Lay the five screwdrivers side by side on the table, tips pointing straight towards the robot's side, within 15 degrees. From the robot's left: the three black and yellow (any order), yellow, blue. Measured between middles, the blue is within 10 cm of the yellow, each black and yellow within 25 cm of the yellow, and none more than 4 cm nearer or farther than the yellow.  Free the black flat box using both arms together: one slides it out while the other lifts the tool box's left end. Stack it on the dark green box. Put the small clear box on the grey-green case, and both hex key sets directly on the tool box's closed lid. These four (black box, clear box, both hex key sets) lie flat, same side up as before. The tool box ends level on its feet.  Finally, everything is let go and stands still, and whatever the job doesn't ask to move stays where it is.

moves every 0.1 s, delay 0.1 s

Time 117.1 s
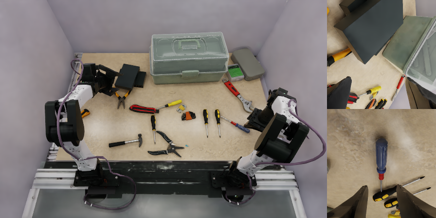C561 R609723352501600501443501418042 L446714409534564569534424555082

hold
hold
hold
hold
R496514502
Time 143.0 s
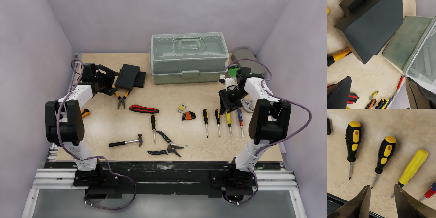C561 R579724369463593508589533532034 L446714409534564569534424555082

R450493504502479524500
R450492505503480525500
R448491505504481526500
R447491504504482527500
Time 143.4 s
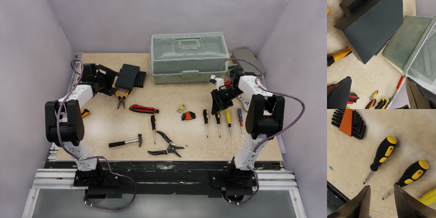C561 R567725370445583501574548548034 L446714409534564569534424555082

R459490504503487522500
R462489504504488521500
R465489504504489520500
R465489504504490519500
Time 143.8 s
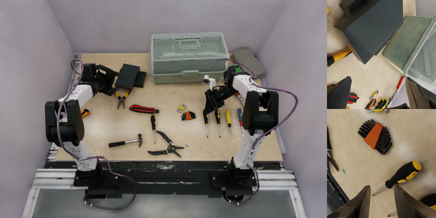C561 R558725371432573496558558557034 L446714409534564569534424555082

R471490504503492516500
R474490503502493514510
R477489504502494513510
R477490504502494513508
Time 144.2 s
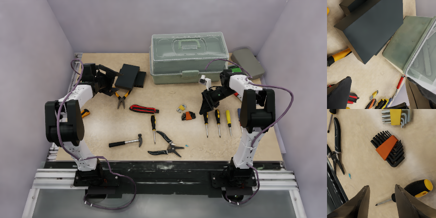C561 R553725372425566493548562562044 L446714409534564569534424555082

R477490502502494512500
R478490501501494511500
R479490502501495511500
R480490503501495511500
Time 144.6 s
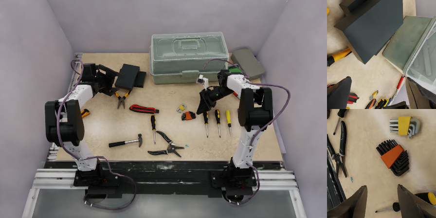C561 R549725372421561491542564565044 L446714409534564569534424555082

R482490502500496510500
R485490501514487510510
R488490500528478511510
R489490500541470512517
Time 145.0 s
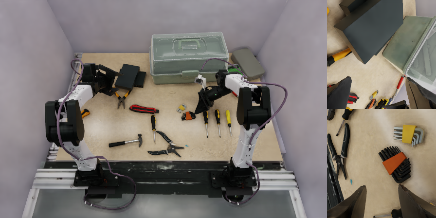C561 R547726373419558489533560573053 L446714409534564569534424555082

R490489498548466512511
R490486498552464512508
R490483501555463513500
R490483504542472511500
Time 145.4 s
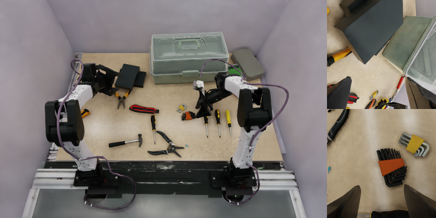C561 R547727372419558486502526597064 L446714409534564569534424555082

R490486503528482509500
R490488502515490507500
R490488500508495506500
R490486500505497506500
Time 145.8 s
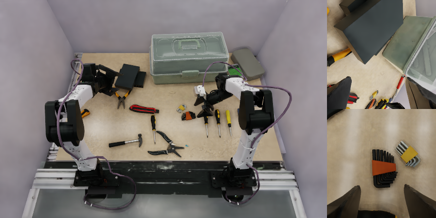C561 R547726373420558487487505599064 L446714409534564569534424555082

R490486499504498505500
R491487499503498505500
R494490499502499503500
R497495499
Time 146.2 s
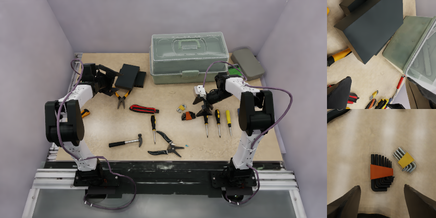C561 R544723373417555487485499599064 L446714409534564569534424555082

hold
R500502498
R501502498
R501502499
R501502499
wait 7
R493513498
R486524497
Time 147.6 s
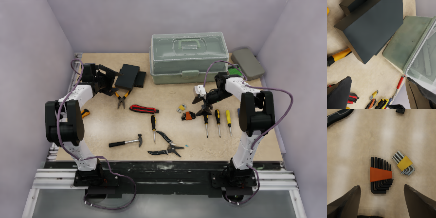C561 R544723373417554487485500599064 L446714409534564569534424555082

R480534497
R477538502501499500500
R483537508
R490536511
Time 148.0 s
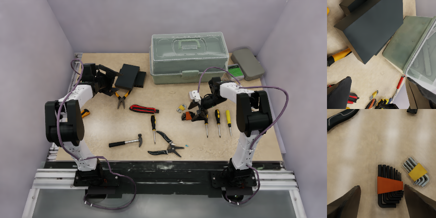C561 R537732369418554484483503598064 L446714409534564569534424555082

R496530510
R499523509503502501500
R499516508
R500513506
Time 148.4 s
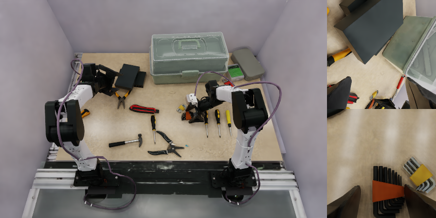C561 R536738371417553486484501599064 L446714409534564569534424555082

R501512504
R501510504
R501508503500500499460
R501506503500500499460
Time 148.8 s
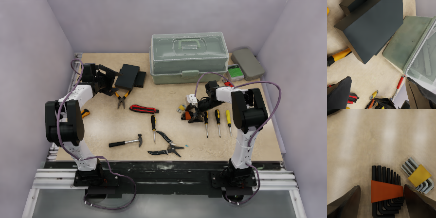C561 R536738371416553487484500599054 L446714409534564569534424555082

R502505502499500499460
R502505502499500498460
R502504502499500499460
R501504503500500499460
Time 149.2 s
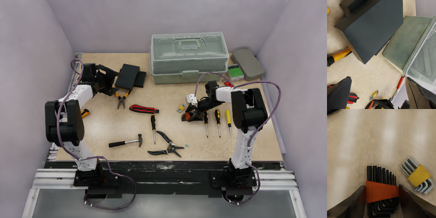C561 R536738371416553487484500599047 L446714409534564569534424555082

R501504503
R501503503
R502492503
R502480502
R502469502
R501459502
R501462503
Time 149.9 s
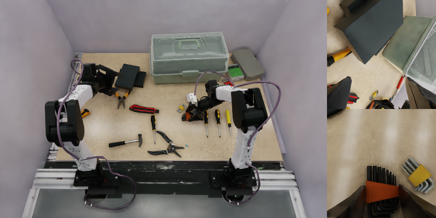C561 R537736371417554485484504599047 L446714409534564569534424555082

R500468503504500500490
R500477502504500500490
R501483502
R501484503503500500490
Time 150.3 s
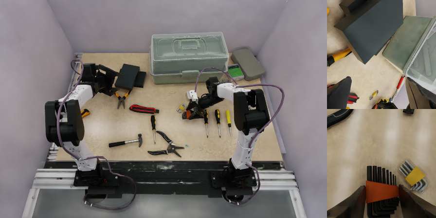C561 R537732371417554485484504599047 L446714409534564569534424555082

R500484504504500501490
R500485505504500501490
R500488504504500501490
R500493503
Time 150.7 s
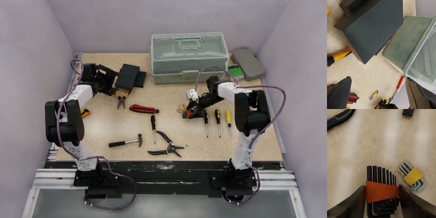C561 R536728371417554486484501599047 L446714409534564569534424555082

hold
R499502500
R499502500
R500502500
R500502500
R500502500
R499502500
R500502500
R500502500
R500502500
R500502500
R500502499
R500502499
R500502499
R500502499
R500502499
R504490507499504496490 L509501497503504503500
R509478514499508493490 L518502494506507506500
R513466522499512490490 L525503491508510509500
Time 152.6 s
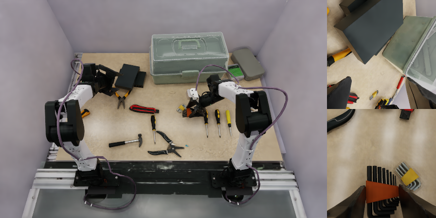C561 R537727372418555487485501599047 L447714409534564569535423554082

R517457526499516489490 L530504489510513512500
R522452525499520489490 L531498490512514513500
R523455521499520490490 L526493493514513513500
R525457519498521490490 L525492494515512513500
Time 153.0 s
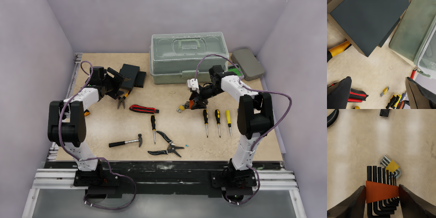C561 R541716380422562498498500600047 L457718405538564567549425544082

R525458520498522490490 L526494493515512513500
R525460519499521490490 L525496493514512513500
R526457520499522490490 L526496493514512513500
R527455520500522490490 L526496494514512513500
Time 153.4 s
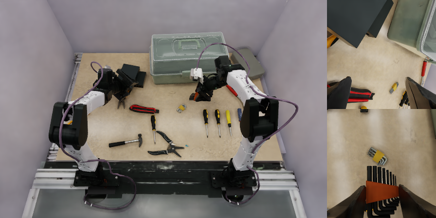C561 R546707386428568510515501599047 L465718402541561568561427529082

R525456520500521491490 L523495494514511513500
R526456519501523493490 L526495493515512513500
R527457519501524494490 L527495492515513514500
R525463516501523495490 L524494494514512512500
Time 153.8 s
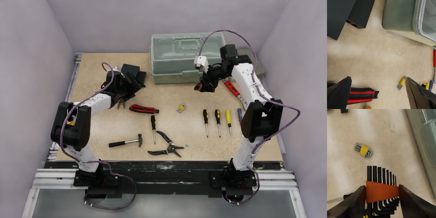C561 R552696393435573522531499595047 L474719399543559568572432514082

R526459518502524496490 L525494494515512512500
R526458520503525497490 L526495493515513513500
R523462518503523498490 L522497493513511512500
R524462521504524499490 L528497492514512512500
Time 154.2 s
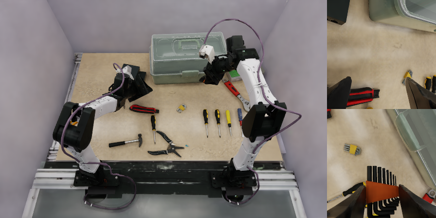C561 R557685398442573536548495588047 L483719397547557568579439496082

R525464522504526499490 L529499492516512512500
R522469520503523499490 L524500494514509510500
R524472527504526499490 L529503491516511511500
R525477532503528499490 L532505492518512512500
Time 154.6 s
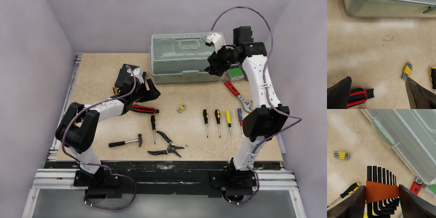C561 R562674402450572548563492578047 L493718393551553568583448479082

R521486528502523499490 L525506494514509510500
R521488532504525501490 L529508492515510511491
R522490535506526504490 L531508492516510512491
R519489532507522504490 L522506495514508510493
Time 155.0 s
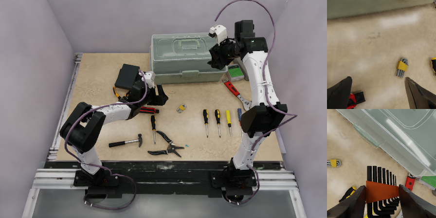C561 R565673408459573555576493565047 L502718390554548569583459463074

R518488543512524505490 L528508493515509511490
R518489549514526506490 L531507492517511511491
R514488544514522505490 L524505496514508509493
R514496548514523506490 L529504494515509509490
